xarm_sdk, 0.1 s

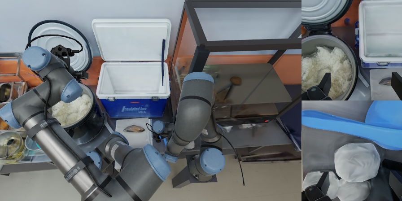R 257 -168 76, 15 -40 -91, 94 35 0, 87. L 368 371 619, 49 3 -87, 0 -100 -4, 88. Camera -164 24 1234, 54 -3 -84, -3 -100 2
right.set_servo_cartesian([256.7, -168.5, 75.5, 179.8, 25.0, 110.2])
right.set_gripper_position(847)
left.set_servo_cartesian([367.8, 370.7, 618.7, -177.5, -29.3, -1.1])
left.set_gripper_position(850)

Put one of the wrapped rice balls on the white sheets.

right.set_servo_cartesian([259.4, -175.2, 60.2, 180.1, 27.2, 110.3])
right.set_gripper_position(778)
